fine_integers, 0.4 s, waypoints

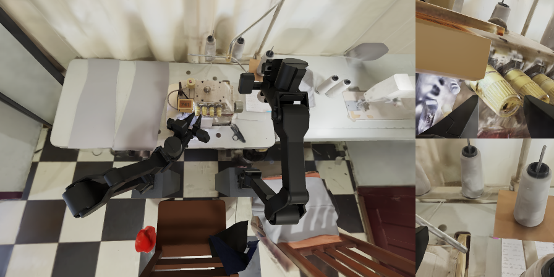R 357 -227 325, 85 1 -52, 1 -100 0, 86. L 265 2 168, 88 -46 -7, -42 -85 33, 29. Camera -3 -11 812, 26 -5 -96, 0 -100 5
35699,-22733,32496,-27383,-230,-15337,8600,26547,198,16796,19640,-1455,16860,2899

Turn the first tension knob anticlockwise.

35682,-22733,32518,-27375,-222,-15344,8600,26691,300,16796,19671,-1433,16867,1391
